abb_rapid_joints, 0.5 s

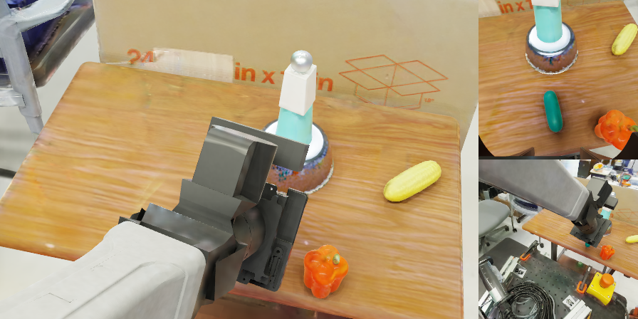R joints -9 97 60 -9 -1 -1, 415 -63 63, 68 -8 -73, -12 -99 0, 56. Camera 80 -147 639, 62 17 -77, 27 -96 0
MoveAbsJ [-9.0,97.1,59.7,-9.1,-1.3,-1.4], vmax, fine, tool0;
g_MoveTo 55.7;

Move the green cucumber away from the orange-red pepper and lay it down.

MoveAbsJ [-7.7,100.9,62.1,-6.1,-0.2,-0.2], vmax, fine, tool0;
g_MoveTo 55.2;
